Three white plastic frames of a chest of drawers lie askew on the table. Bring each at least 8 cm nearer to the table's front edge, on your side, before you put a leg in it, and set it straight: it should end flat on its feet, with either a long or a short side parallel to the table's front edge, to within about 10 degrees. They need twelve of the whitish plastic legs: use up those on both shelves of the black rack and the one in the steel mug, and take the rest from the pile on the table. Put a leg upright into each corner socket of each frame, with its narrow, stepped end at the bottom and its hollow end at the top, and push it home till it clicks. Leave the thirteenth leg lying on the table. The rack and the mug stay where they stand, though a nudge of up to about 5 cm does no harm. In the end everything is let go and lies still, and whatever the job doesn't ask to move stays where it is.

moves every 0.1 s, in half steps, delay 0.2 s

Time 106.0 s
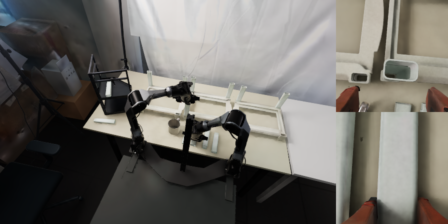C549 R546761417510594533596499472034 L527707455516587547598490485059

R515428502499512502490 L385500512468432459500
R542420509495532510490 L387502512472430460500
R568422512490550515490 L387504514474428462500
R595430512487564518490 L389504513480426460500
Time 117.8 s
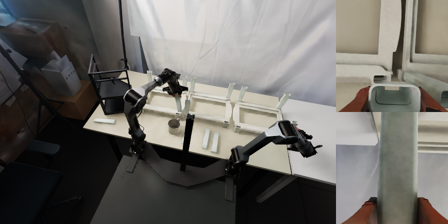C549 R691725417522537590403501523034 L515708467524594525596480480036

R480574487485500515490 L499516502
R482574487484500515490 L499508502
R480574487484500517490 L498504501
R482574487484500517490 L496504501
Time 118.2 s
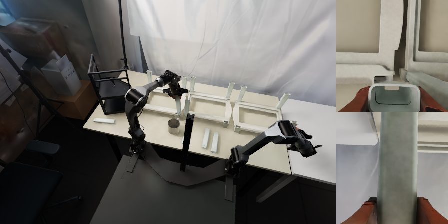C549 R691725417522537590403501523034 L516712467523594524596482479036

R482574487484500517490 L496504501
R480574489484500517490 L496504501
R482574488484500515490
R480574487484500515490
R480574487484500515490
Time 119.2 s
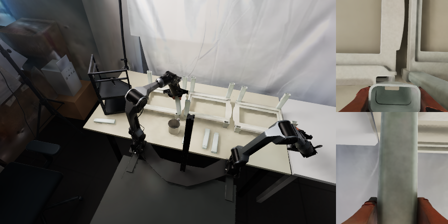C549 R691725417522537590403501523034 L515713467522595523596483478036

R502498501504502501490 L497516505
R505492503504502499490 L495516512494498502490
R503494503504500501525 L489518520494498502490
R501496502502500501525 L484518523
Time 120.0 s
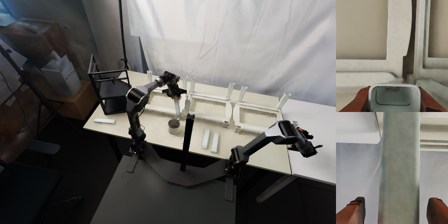C549 R692725417523536590403502524057 L513716471522595523596482478036

R482482451 L485508498501500502490
R471478435499496502500 L491508490503500503490
R452488447482490495500 L503508474511498509490
R436500466468484489500 L512508463518496513490
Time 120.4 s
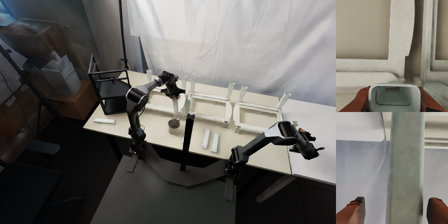C549 R693722412525535590403503526057 L511717473522595523596483478036

R417516493455468480500 L518510455523494516490
R404528507445456476500 L524512452523494516490
R393536520445444474500 L518516447521494515490
R389540526445436476500 L515520444518494513490
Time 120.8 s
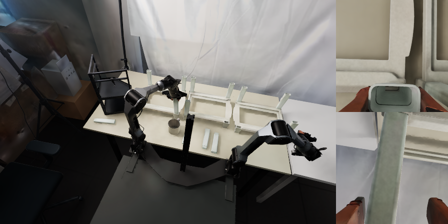C549 R684720405521548585402515515057 L513717468516592535597492476036

R387540526450432479500 L498536451506492513490
R387540526454428478500 L484552459492492515490
R387540526457426481500 L476556467484492515490
R387540526460424482500 L469566465478492519490
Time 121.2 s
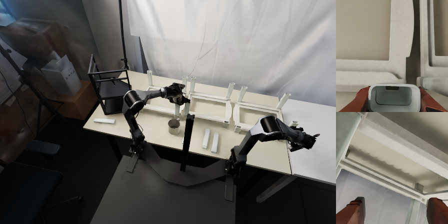C549 R667724410502569573408529475057 L516718462510588547597502477036

R386540522464422483500 L471564465480492518490
R383538521466420485500 L474562466480492516490
R381536520469418486500 L474560468480492516490
R381536520471416487500 L474560468480492516490
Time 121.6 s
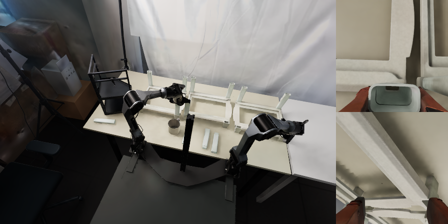C549 R650728415484583554431529434057 L516718462510588547597502477036

R382534515474416489500 L474560468480492516490
R381534513476416488500 L474560468482492516490
R382532511478416490500 L474560468482492516490
R382532511480416489500 L474560468480492516490
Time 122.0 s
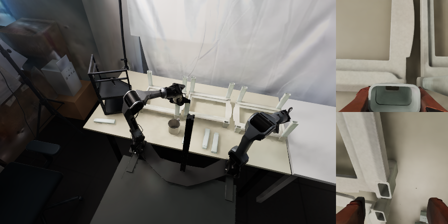C549 R632732420472591531470523407057 L516718462510588547597502477036

R384532508483414490495 L474560468480492516490
R383534506483414490495 L474560468480494516490
R385536504485414490500 L474560468480494516490
R385534506487416489500 L474560468480494516490
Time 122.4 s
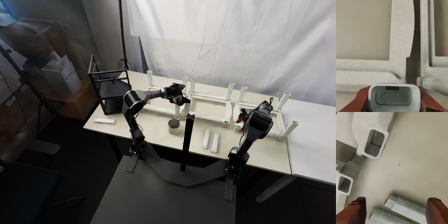C549 R612736424469594510518516403054 L516718462510588547597502477036

R388532509488416489500 L474560468480492516490
R389530513493416490500 L474560468480492516490
R389530513495416489500 L474560468480494516490
R391530511494416487500 L474560468480494516490
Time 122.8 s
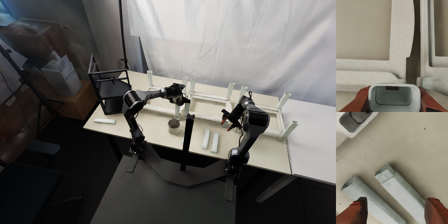C549 R592740426473596491561509421053 L516718462510588547597502477036

R406526506494426487500 L474560468480494516490
R422522504492436488500 L474560468480492516490
R448516498493456490500 L474560468480492516490
R467514495493468491500 L474560468480494516490
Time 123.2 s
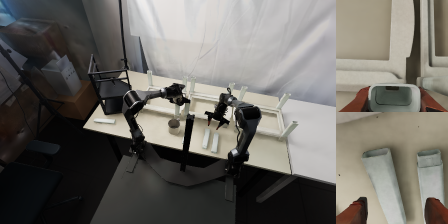C549 R574743429485597480589505455053 L516718462510588547597502477036

R488512493494482493500 L474560468480494516490
R500510494494490495500 L474560468480494516490
R505510494494494495500 L474560468480492516490
R507510494494494495500 L474560468480492516490
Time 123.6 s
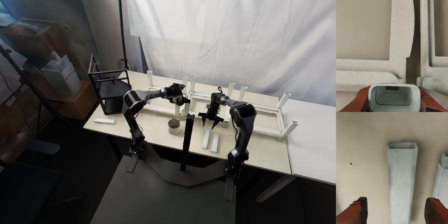C549 R568744429490597477595502469053 L516718462510588547597502477036

R507510494496496495500 L474560468480494516490
R506510492496496495500 L474560468480494516490
R505508494 L474560468480494516490
R503506495 L474560468480492516490
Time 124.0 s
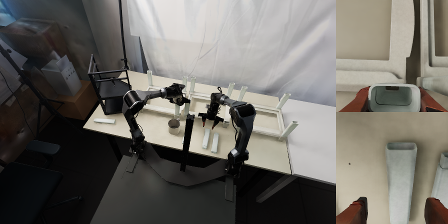C549 R568744429491597477595501470053 L516718462510588547597502477036

R501504496 L474560468480492516490
R501502496 L474560468480494516490
L474560468480494516490
L474560468480494516490
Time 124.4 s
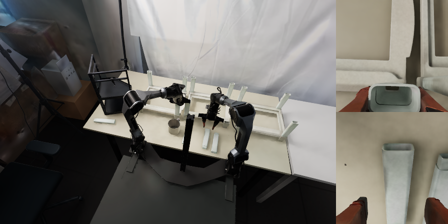C549 R569745429493597476596500471053 L516718462510588547597502477036

R499512496 L480550473483494513490
R499524496 L483542476486494510490
R499548496500498500500 L492524486493496506490
R500566500 L498508492498498501490
R498570501 L500504494500498500490
R494566502 L503500495499498498490
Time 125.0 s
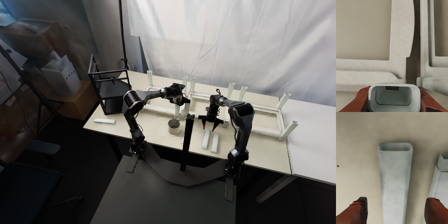C549 R569750427494596474596498471053 L516718462510588547597502477036

R493550504 L501500496499498498525
R493538504 L501502496498498499525
R493522504503500503460 L501502496498498499521
R493512506503500503460 L501500496498500499505
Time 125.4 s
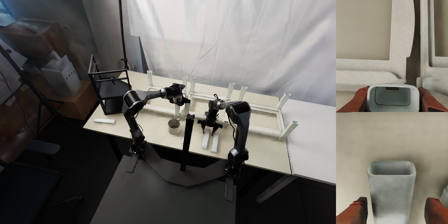C549 R570760426495596473596497473053 L516718462509588547597502478047

R493504506503500503462 L501500496
R495504506503500503465 L501500496
R495504506503502503465
R495504506503502503465
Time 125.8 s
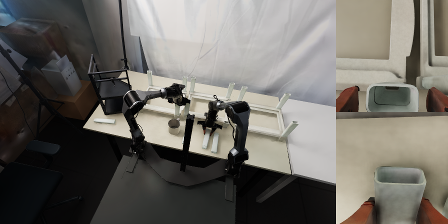C549 R569761426495596474596498473035 L516718462510588547597501478060

R495504504 L498486492
R496502501 L496474487
R496502501 L490448474
L489428462
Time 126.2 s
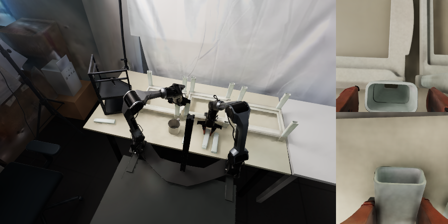C549 R569761426494596474596498473035 L516718461510588546598501478060

L461440467498498492500
L437462475494498485500
R501488502 L398508494493492477500
R501476502 L376542509496486472500
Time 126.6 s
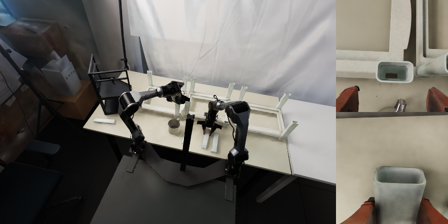C549 R569761426494596474596499473035 L513709456513588546598498478060

R501446504507500504490 L367566524504476470500
R503418510512498507490 L370572531511470468500
R512400521534496515490 L373574535520460469500
R521398531550494523490 L373574535526454474500
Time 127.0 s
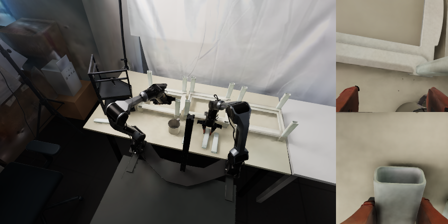C549 R568758427493597476596500473035 L491716457520587546598483489060

R529406542568492526490 L370570531529446479500
R530416546576490524490 L367566528531440485500
R531422551582490518490 L364560520527434492500
R533422551584490511490 L363554514524430497500
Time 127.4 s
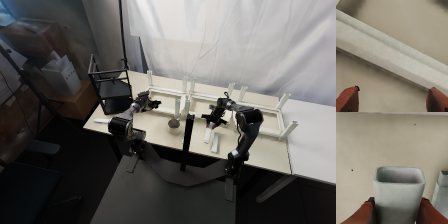C549 R571744431481598502596519479035 L469730461517578560594469514060

R538422552584494503490 L362546504516426504500
R542418550585498499490 L366542499511430503500
R531440537560500497490 L407528495504446507500
R535436534557504490490 L405526488496444514500
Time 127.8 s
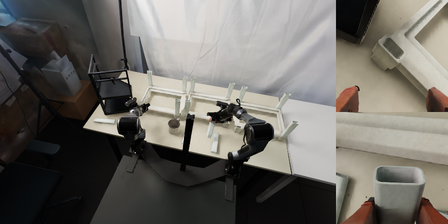C549 R576734438473587542595531496035 L447739462493569572582463544060

R541428534562510484490 L390530478487436518500
R554416536570516476490 L367534465479424523500
R563408538571520471490 L364528462476420524500
R568410535563522465490 L375518463474424526500
